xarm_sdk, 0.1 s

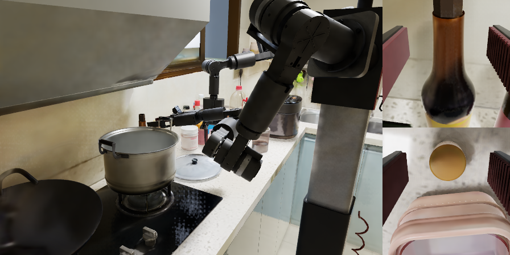R 476 -27 38, -1 3 -100, 98 18 -1, 58. L 611 233 181, 95 21 -24, 21 -98 0, 56. Camera -176 1043 529, 56 -77 -31, -81 -59 0
right.set_servo_cartesian([476.1, -27.3, 38.0, -179.5, -1.6, 100.1])
right.set_gripper_position(573)
left.set_servo_cartesian([611.4, 233.0, 180.7, 179.2, -76.3, 13.0])
left.set_gripper_position(558)

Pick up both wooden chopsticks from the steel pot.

right.set_servo_cartesian([480.1, -29.4, 68.9, -177.4, -8.0, 98.9])
right.set_gripper_position(592)
left.set_servo_cartesian([611.4, 233.0, 180.6, 178.9, -76.4, 13.4])
left.set_gripper_position(580)
